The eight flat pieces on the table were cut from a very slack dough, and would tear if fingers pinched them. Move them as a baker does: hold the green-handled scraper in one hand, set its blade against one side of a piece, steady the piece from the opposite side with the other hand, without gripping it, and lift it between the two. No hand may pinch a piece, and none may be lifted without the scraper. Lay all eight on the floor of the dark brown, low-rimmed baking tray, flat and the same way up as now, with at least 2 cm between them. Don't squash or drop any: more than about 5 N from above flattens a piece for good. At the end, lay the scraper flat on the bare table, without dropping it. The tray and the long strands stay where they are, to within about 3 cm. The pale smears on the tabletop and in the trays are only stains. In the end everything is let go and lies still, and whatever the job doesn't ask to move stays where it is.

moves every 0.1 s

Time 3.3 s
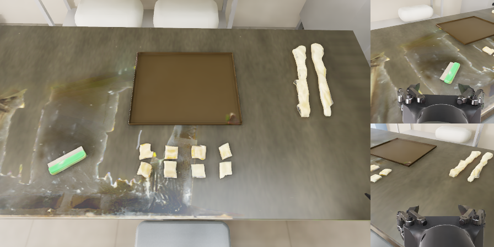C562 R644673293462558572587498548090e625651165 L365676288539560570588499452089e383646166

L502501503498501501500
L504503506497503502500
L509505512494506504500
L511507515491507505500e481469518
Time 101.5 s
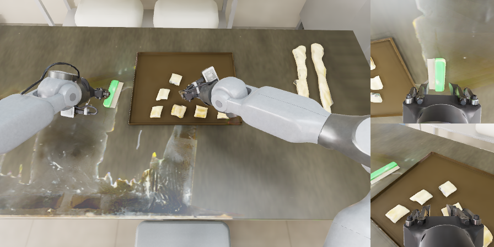C562 R500687388458570558581500559039e597599289 L421693386509582557401500516049e388594266

L499493500
L500495501
L500497501
L500496502
L499496502
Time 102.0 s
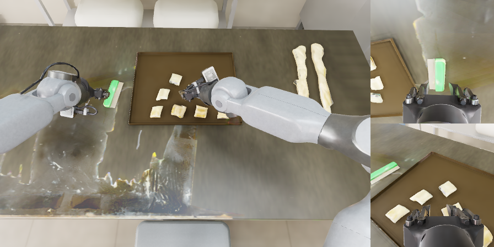C562 R500687388458570558581500559039e597599289 L421693386509582557401500517049e388593266

L499496502
L499497502
L500498501
hold
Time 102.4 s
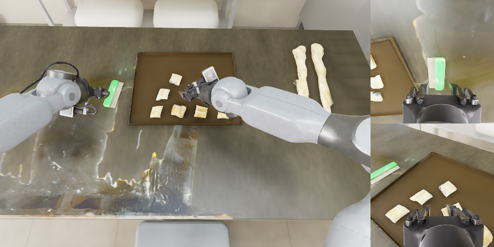C562 R500687388458570558581500559039e597599289 L421692386509582557401500516049e388592266

hold
hold
hold
hold
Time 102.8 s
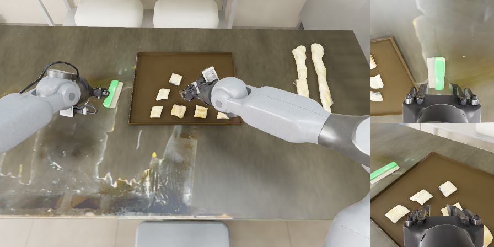C562 R500687388458570558581500559039e597599289 L421692386509582557401500516049e388592266

hold
hold
hold
hold
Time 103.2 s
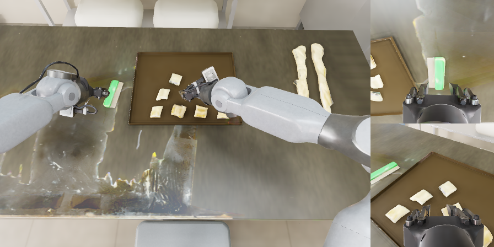C562 R500687388458570558581500559039e597599289 L421692386509582557401500516049e388592266

hold
hold
hold
hold
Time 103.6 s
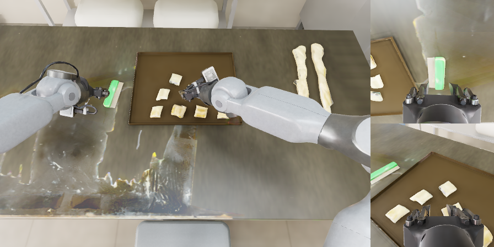C562 R500687388458570558581500559039e597599289 L421692386509582557401500516049e388592266

done
